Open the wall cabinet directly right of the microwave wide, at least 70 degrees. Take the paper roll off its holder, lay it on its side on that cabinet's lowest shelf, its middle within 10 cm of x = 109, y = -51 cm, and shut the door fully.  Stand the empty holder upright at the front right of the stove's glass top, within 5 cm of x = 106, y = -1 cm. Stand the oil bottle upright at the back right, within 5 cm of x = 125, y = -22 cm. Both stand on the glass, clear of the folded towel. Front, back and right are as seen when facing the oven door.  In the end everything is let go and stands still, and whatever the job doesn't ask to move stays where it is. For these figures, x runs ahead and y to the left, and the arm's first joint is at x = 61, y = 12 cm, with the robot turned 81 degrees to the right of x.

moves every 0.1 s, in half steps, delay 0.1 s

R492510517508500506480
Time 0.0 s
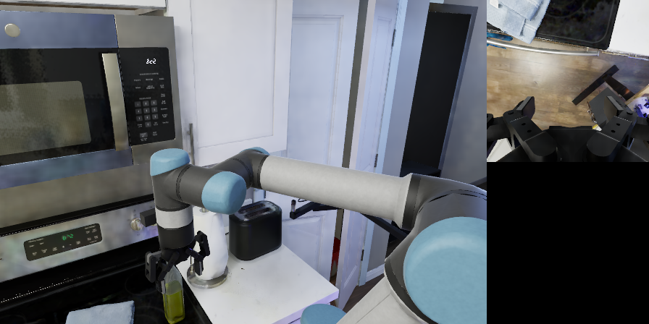C520 R465628401501600500577499564085

R483520532516502512480
R472536557526504519482
R468544569532504521500
R468548576536504525500
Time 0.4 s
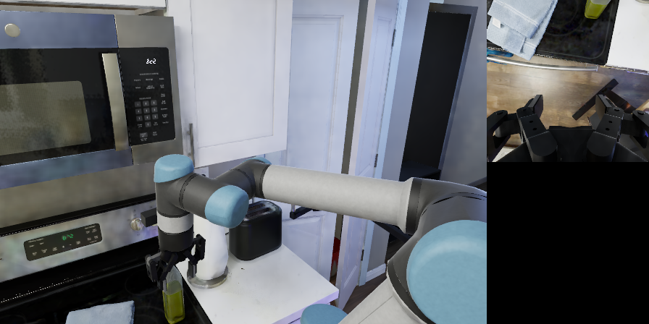C520 R461632408492599511578499563065

R468546576536504525500
R472544574535506524500
R474542571533506522500
R481540566532506521500
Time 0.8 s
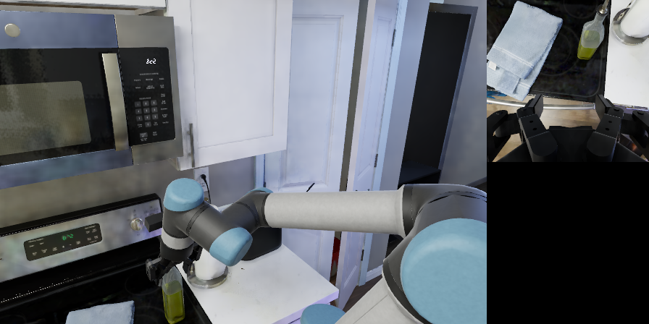C520 R454640422477591534580498560065

R483538562532506521500
R487534558530506520500
R489532554528506519500
R494528551525504516500
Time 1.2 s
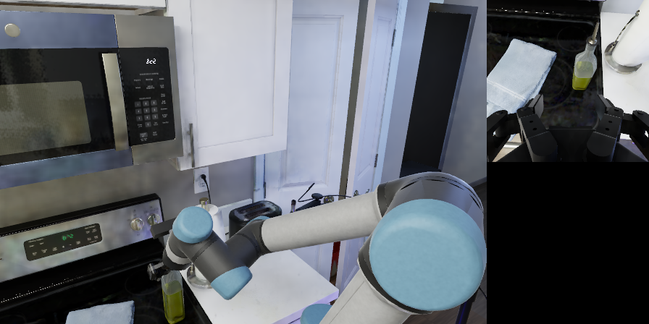C520 R450645433466578553582498557065

R497526550525504516500
R501524546524506515500
R502524544522506517500
R507524540521506516500
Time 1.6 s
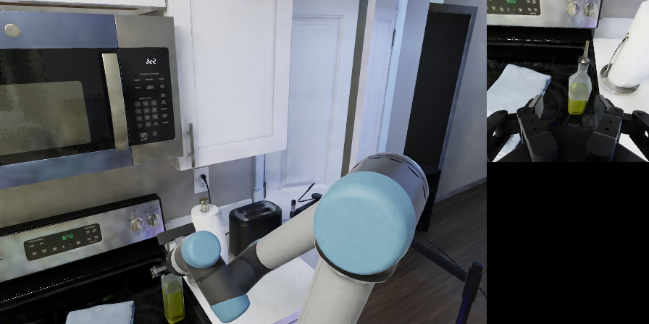C520 R449648442459564566584498554065

R510524540521504516500
R511530538514502511500
R510534537510502507500
R499534534
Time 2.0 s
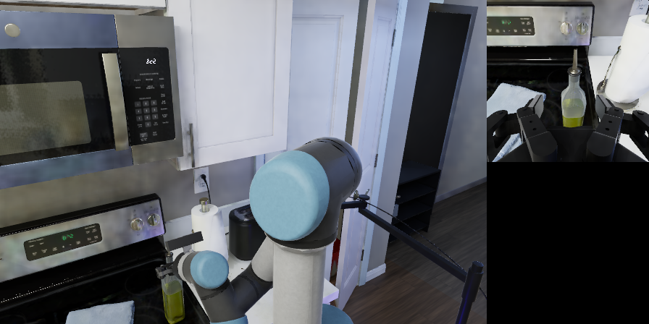C520 R450652450455551573586500552065

R490530530
R491520518
R498510506
R503504500
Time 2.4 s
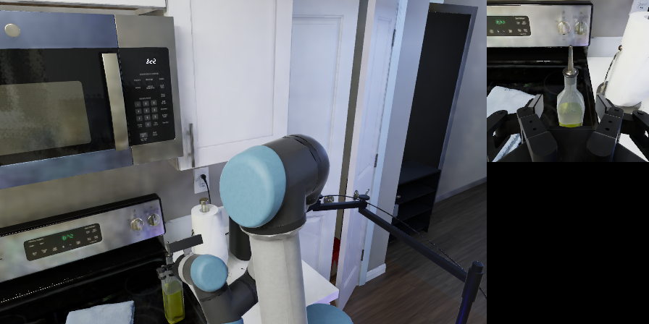C520 R448656455455550574586500551065

R503504500
R503504500
R501504498
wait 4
R491506518
R481510536
R472516551500500500492
R470518553500500500492
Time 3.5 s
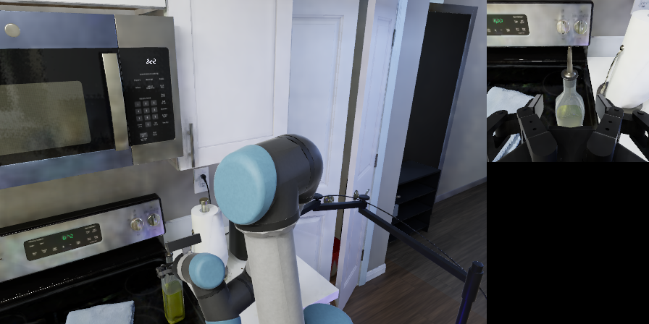C520 R447658459456550574586500551065

R475520546500500500484
R480516537500500500491
R484512528502500501483
R484510525502500501490
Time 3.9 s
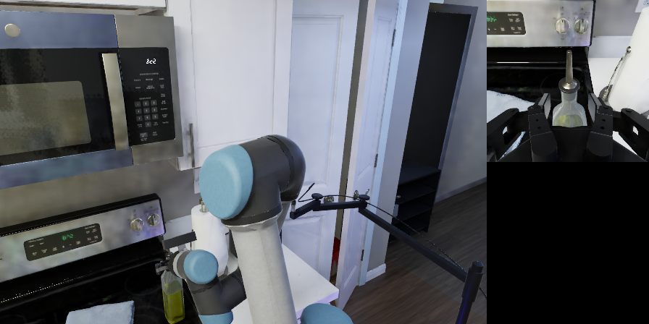C520 R442662466456551574586500551047

R491506516502500501460
R496502509500500500461
R500498503500500500462
R499498502500500500475
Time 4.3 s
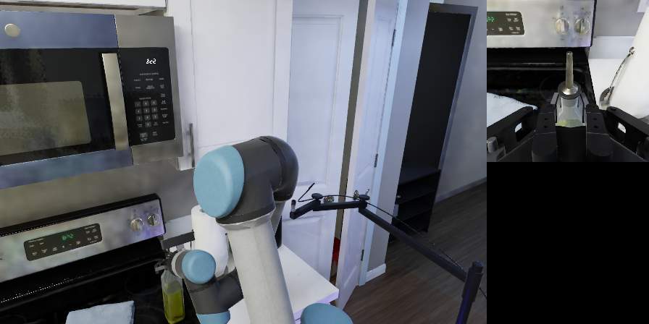C520 R441663469456550574586500551023

R499498502502500501478
R499498502502500501478
R499498502500500500478
hold
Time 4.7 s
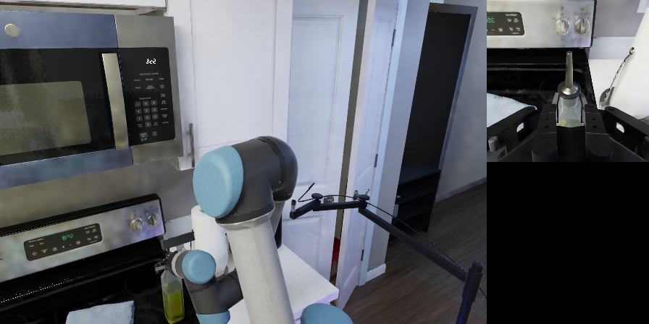C520 R441663469455550574586500551022

hold
hold
hold
hold
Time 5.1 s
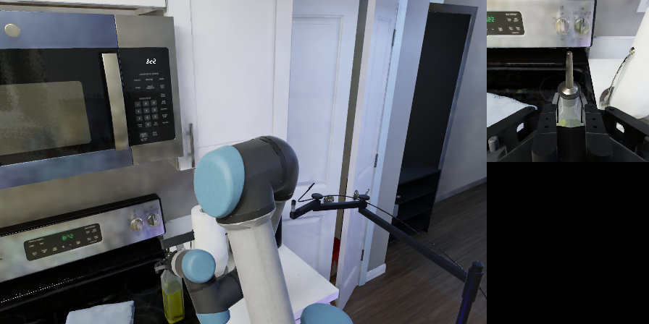C520 R441663469456550574586500551022

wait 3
R496480509
R491464518
R478458543
R468466563
R460476580
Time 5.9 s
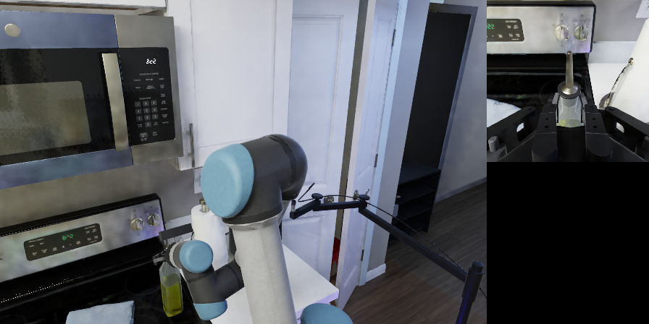C520 R438658474456551574586500551022

R459486584
R458494586
R458496586
R458498583
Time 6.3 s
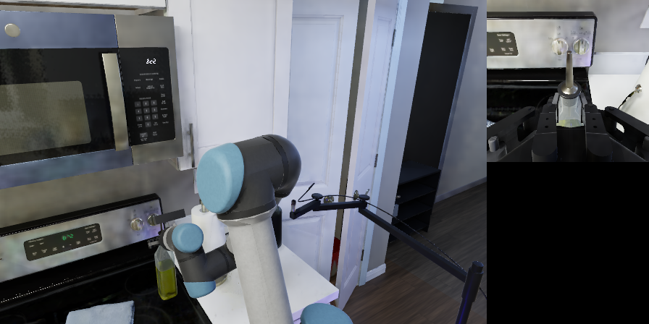C520 R431655489456550574586500551022

R456500585
R456504585
R458504586
R461512578
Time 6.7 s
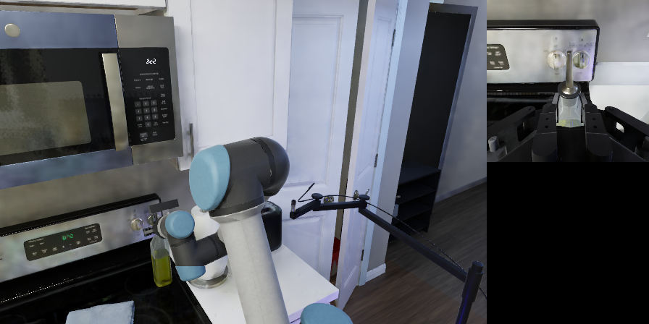C520 R423655505456550574586500551022

R463518572
R473526552
R481528538
R491528518
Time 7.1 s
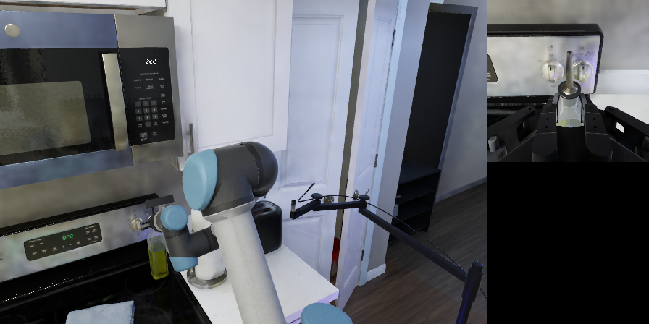C520 R417658517456550574586500551022

R494524511
R499514502
R499506502
R500500500502500501534
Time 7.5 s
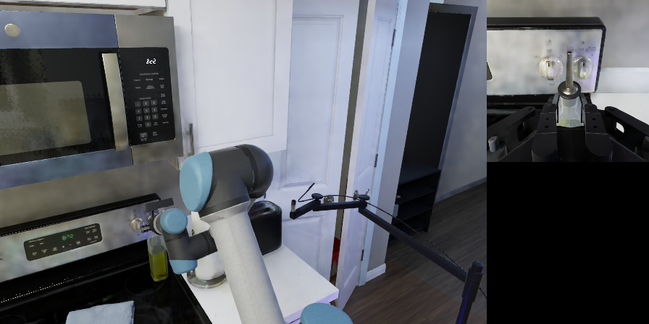C520 R416661519456550574586500551022

R500500500500500500534
R500500500500500500534
R500504500500500500524
R500502500500500500511
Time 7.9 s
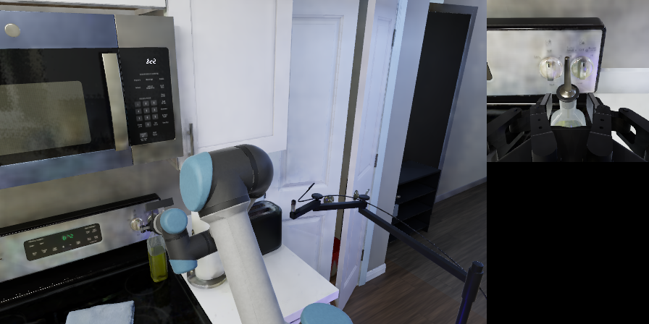C520 R416661519456550574586500551050

hold
hold
hold
hold
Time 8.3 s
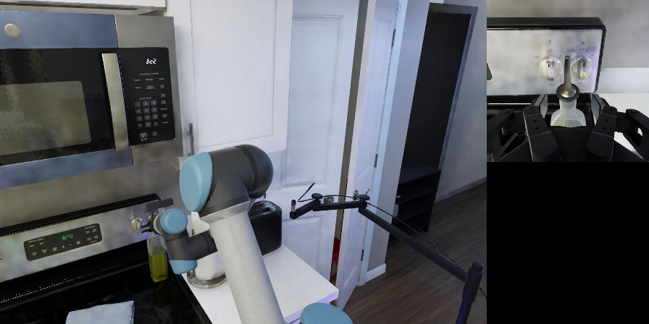C520 R416661519456550574586500551055

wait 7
R516488472
R534478445
R558450433
R567434440500498500500
R585414456498496499500
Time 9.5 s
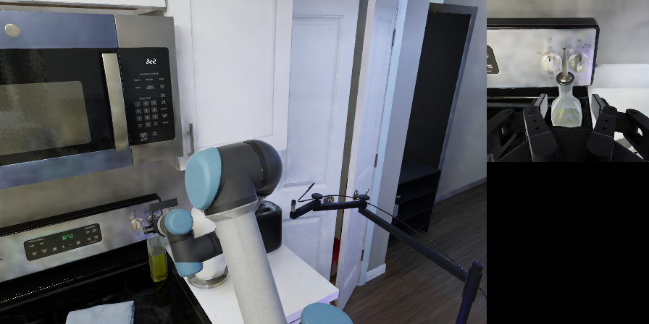C520 R423656510456551574586500551055

R596410469
R607410480497498498500
R611418485
R619426491497500498505
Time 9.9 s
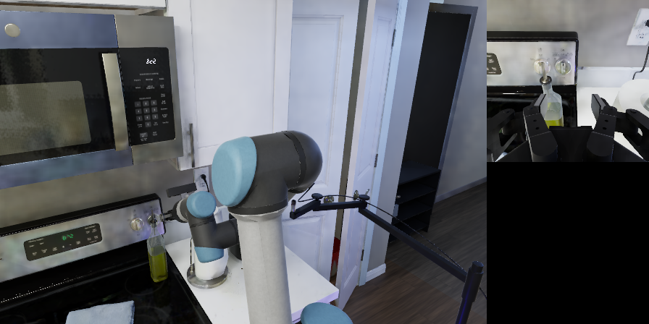C520 R441640505455552572585500553055

R621432495497500498505
R621440498497502498507
R616446499
R585466506500502500505
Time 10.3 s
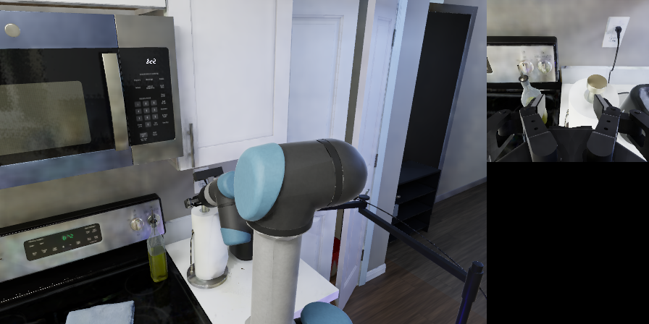C520 R463628504456555571585500552062

R558482513
R518504523
R498516526
R488516519
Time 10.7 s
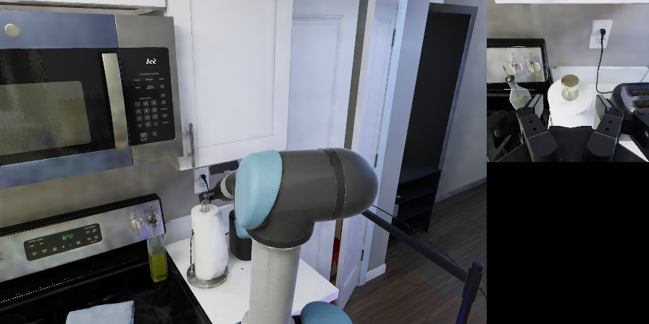C520 R473625507457554572586500552065

R495506506
hold
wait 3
R487514520
R478528539
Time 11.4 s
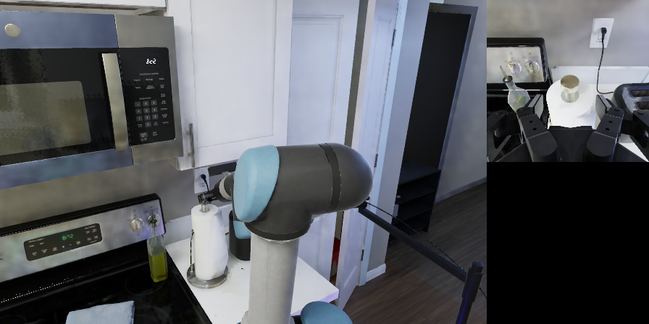C520 R472627509457555572586500552065

R468540556
R467542558
R468538553500500500492
R474534545500500500492
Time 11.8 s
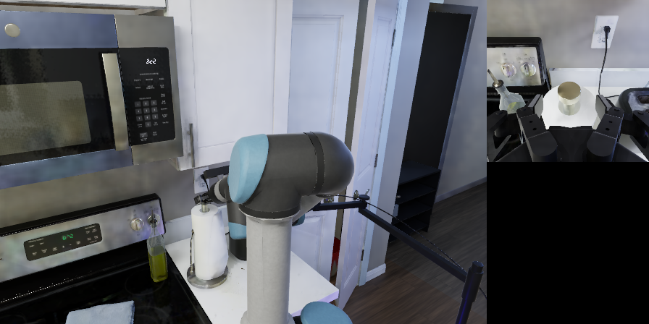C520 R466634519457554572586500552065

R479526534500500500486
R481522528500500500493
R489512514500500500460
R494506505500500500460
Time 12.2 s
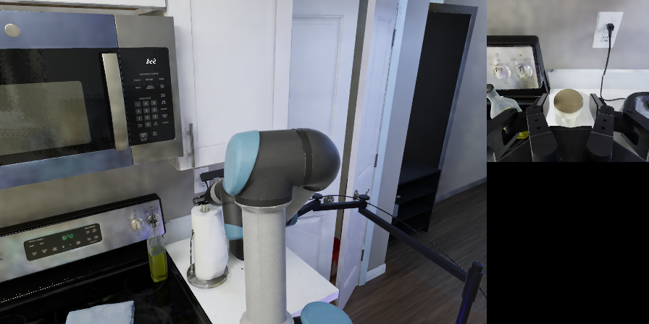C520 R463638525457555572586500552049

R498500499500500500460
R497500500500500500467
R497500500500500500466
R498500499500500500466
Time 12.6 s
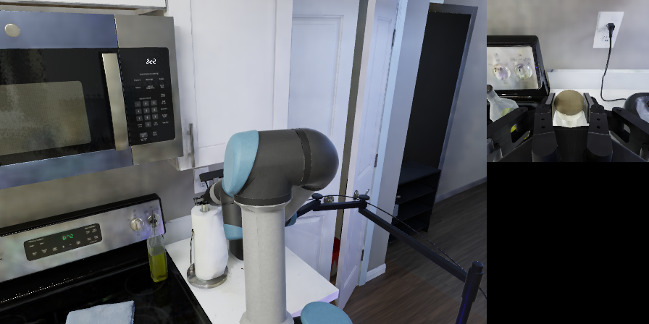C520 R463639525457554572586500552034

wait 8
R497482488
R492466474
R486460442
R480468420
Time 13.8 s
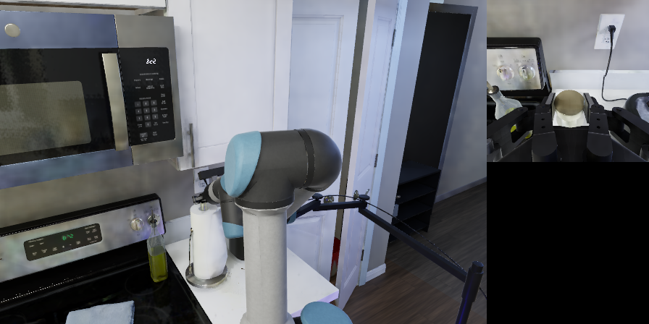C520 R461635522457555572586500552034

R476480402
R476486402
R476492402
R476492402
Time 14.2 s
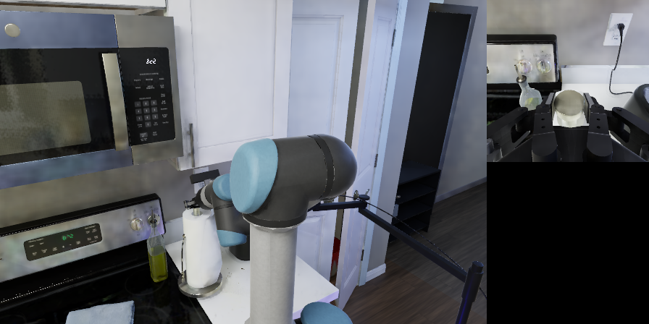C520 R457633505457555571586500552034

R474494401502498501490
R474494401
R476494402
R476494402
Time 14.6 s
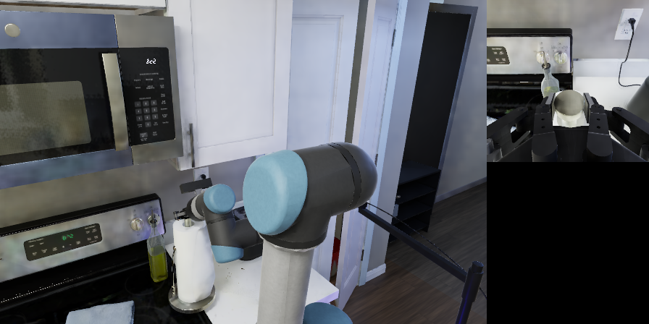C520 R452632486456555571585500552034

R476498402
R474500401
R475508406
R477512410500498500490
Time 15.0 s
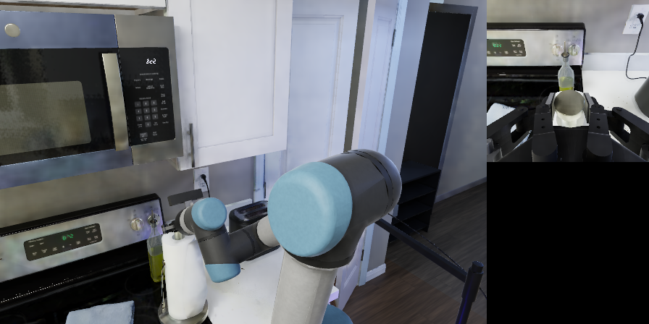C520 R448633468456555571585500552034

R483520432
R489522452
R494524478
R497520488
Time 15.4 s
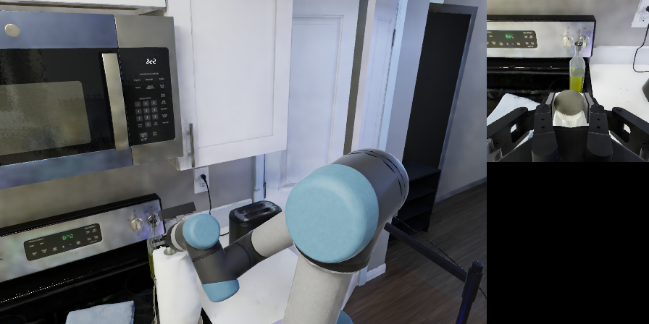C520 R445637456455555571585500553034

R498512499
hold
R500498503503500500526
R500496503502500501526
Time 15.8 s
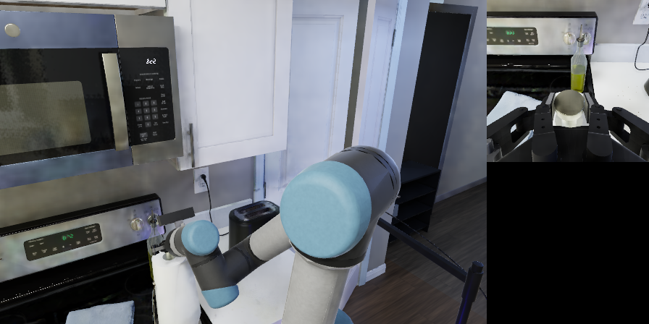C520 R444639455455555571585500553034

R500498503500500500526
R502500501500500500518
R502500501501500498506
hold
